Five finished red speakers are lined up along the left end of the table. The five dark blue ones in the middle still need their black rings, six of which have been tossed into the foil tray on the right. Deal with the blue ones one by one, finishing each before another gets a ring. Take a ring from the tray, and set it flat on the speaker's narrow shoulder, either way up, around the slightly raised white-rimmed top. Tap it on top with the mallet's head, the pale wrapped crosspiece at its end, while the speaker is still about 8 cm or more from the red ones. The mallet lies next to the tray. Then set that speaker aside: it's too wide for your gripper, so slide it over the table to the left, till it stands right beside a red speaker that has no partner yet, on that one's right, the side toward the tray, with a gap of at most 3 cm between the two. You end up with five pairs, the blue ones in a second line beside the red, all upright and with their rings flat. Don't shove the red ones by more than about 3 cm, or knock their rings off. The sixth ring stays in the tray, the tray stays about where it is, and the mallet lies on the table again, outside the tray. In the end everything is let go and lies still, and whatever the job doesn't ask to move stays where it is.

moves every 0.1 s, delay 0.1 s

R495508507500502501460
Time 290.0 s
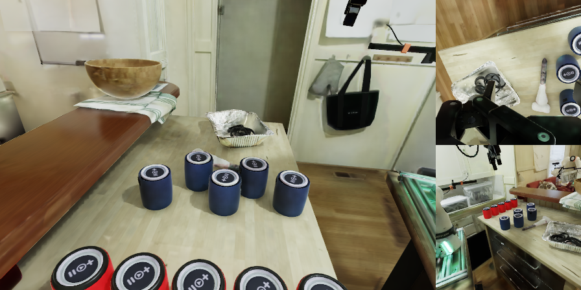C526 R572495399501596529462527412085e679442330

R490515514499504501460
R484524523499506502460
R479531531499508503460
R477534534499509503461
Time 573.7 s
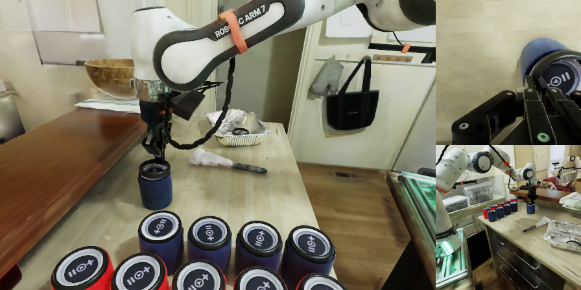C526 R463581384498600505482504402004e579483363

R496506504503500501497
R495504504503500501497
R495504504503500501497
R495504504
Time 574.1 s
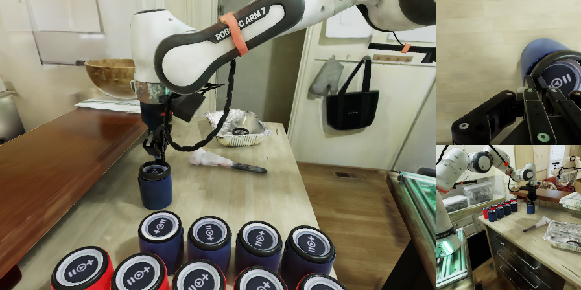C526 R463581384498600505482505402004e579483363

R496504503
R496504502
R497504502
R497503501
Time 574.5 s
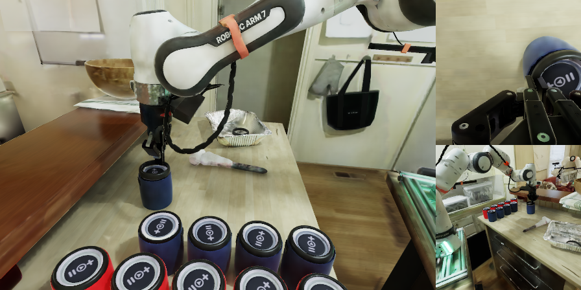C526 R462582385497600507482507402004e579483363

R498501501
R498499501
R498499501
R498499501
R498499500
hold
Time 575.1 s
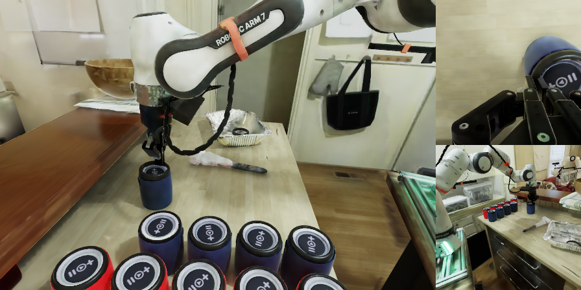C526 R462582385497600508482507402004e579484363

hold
hold
hold
hold
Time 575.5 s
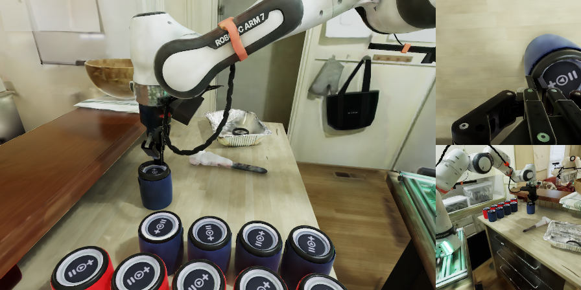C526 R462582385497600508482507402004e579484363

hold
hold
R501500500500500499514
R501500500500500499513
R501500500500500499511
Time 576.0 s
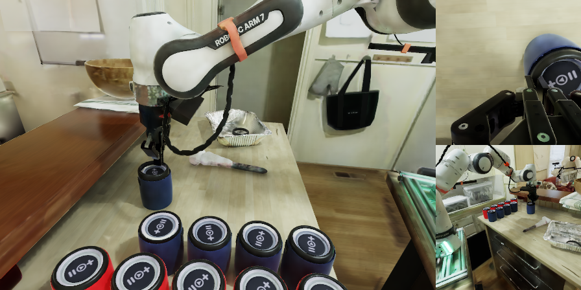C526 R462582385497600508482507402015e579484363

hold
hold
hold
hold
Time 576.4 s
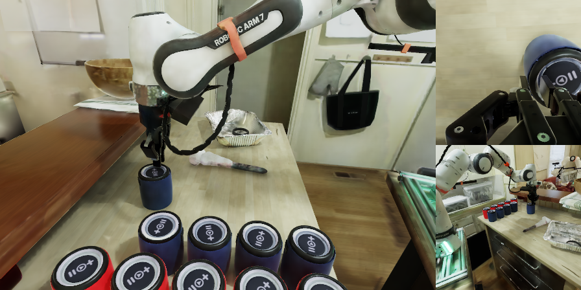C526 R462582385498600508482507402017e578484363

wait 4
R500490500
R500480500
R511474509499501500540
R522471517498502500540
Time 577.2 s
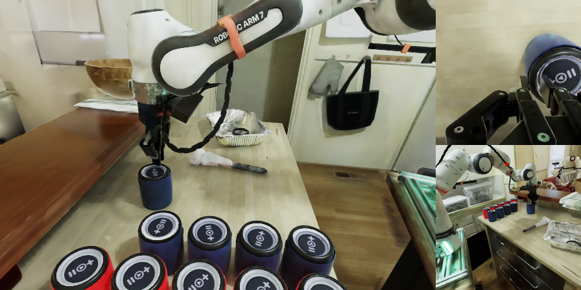C526 R461580386497600508482507402020e579483363

R527474518498502499536
R537481523497502499527
R544488523496501499517
R550494524496500499508
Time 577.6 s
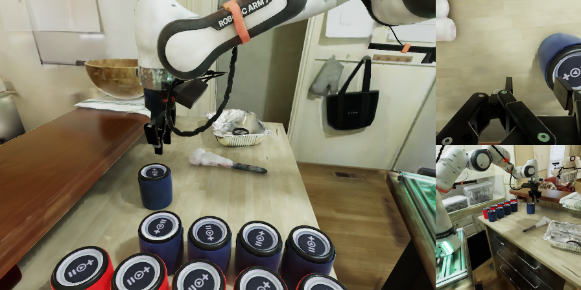C526 R466574394499600508478508403057e582479365

R541496516496500500500
R541496516496500501500
R542496516496500501500
R545496520496500502500
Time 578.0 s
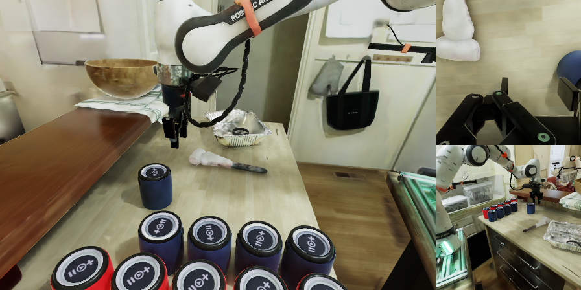C526 R476574402501600507476507403057e587472369

R538495514496499502500
R539494516496500502500
R541494517496500502500
R544495520496500502500
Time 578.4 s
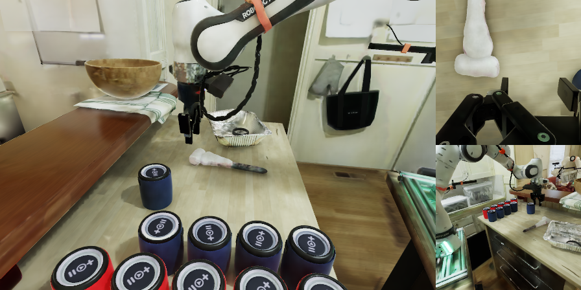C526 R485574409502600505475505403057e592468371

R537495515497500503500
R538496517497500503500
R540497517497500503500
R544498520497500502500
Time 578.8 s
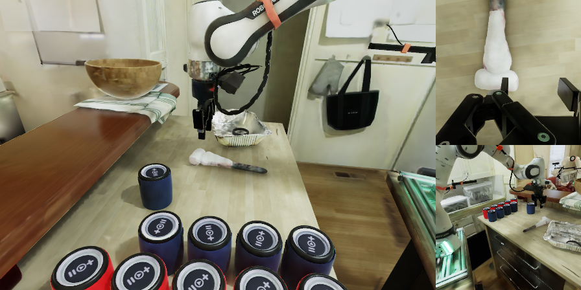C526 R494575417502600503473503404057e596464374

R536497515497500503500
R531507511498500503500
R525515506498500503500
R523521504498499503500
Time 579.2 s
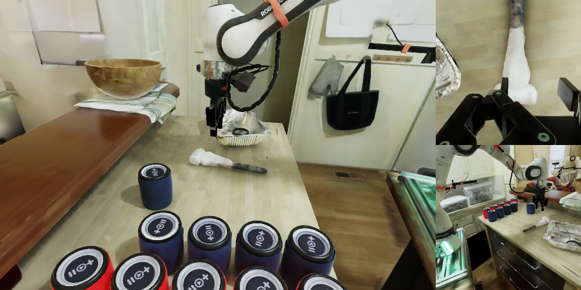C526 R502577423503600502472502404057e599462376

R520522503498499503500
R516517503498499503500
R510515501498499503500
R506514499499499504500
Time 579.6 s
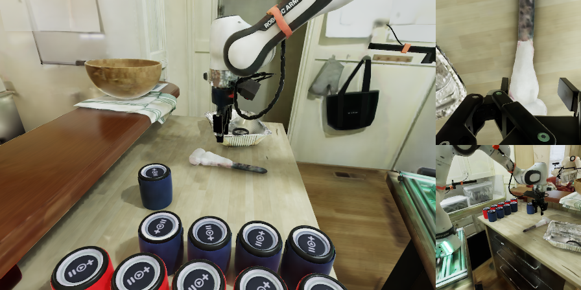C526 R506582425503600501472502404057e600462377

R503513497499499504500
R503513497499499504500
R503512497499499503500
R503512498499499503500
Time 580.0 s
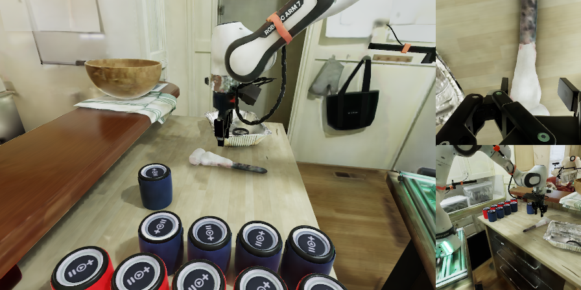C526 R507586425503600501472502404057e599463377

R502511498499499503500
R502509498499499503500
R502506499499499503500
R502503499499499503500
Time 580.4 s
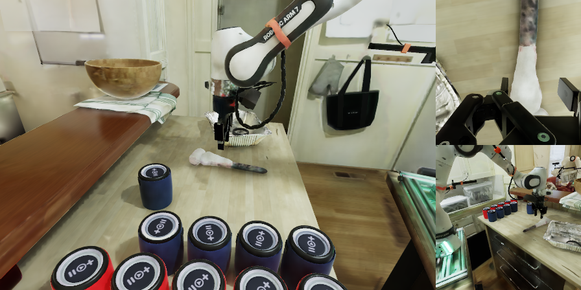C526 R507588425503600501472502404057e598464378

R502501499499499503500
R502501499499499503500
R502501499499499503500
R503501499
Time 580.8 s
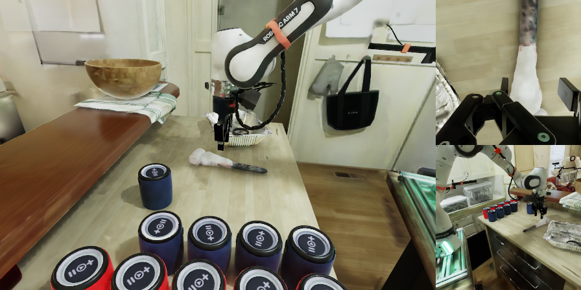C526 R506589425502600501472501404057e598464378

R503500499
R503498498
R502497498
R502496498
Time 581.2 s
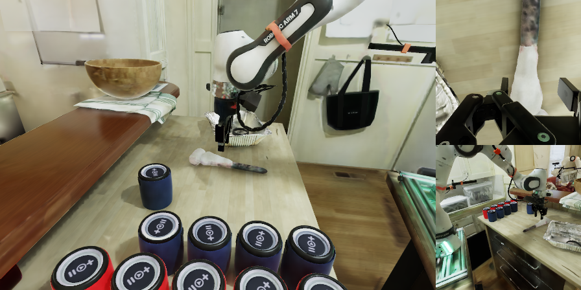C526 R507590425500600500473500404057e599464378

R502496498
R501496498
R501498498
hold
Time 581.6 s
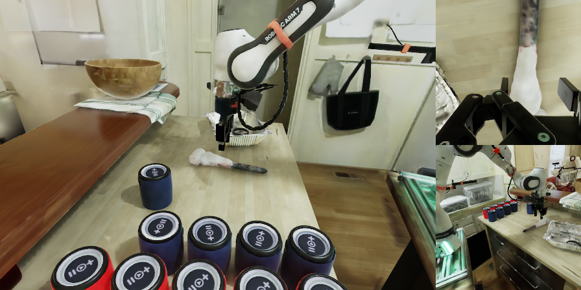C526 R507589425500600500473500404057e599463378

hold
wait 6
R500511501500499500500
R500522501500497500500
R500531502500497500500
